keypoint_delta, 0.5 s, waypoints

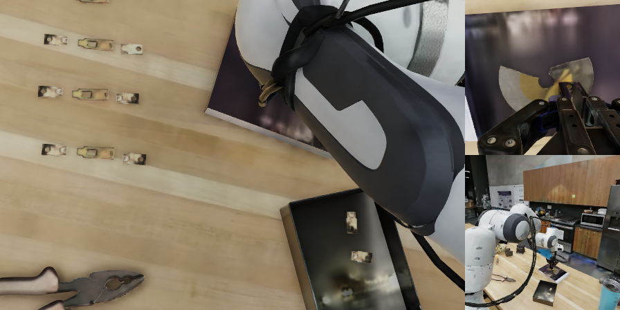R 247 661 324, 1 100 1, -94 1 34, 11. Camera 695, 25 92 29, 96 -26 0

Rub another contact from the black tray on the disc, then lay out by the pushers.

R495504501489500506508500490
